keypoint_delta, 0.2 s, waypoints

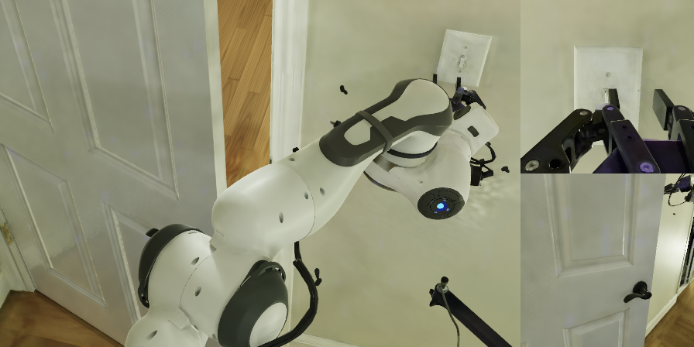R 341 1040 1062, 20 20 96, -98 3 20, 38. Camera 1538, 0 77 63, 100 0 0

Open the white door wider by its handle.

R432496449502548486481553483
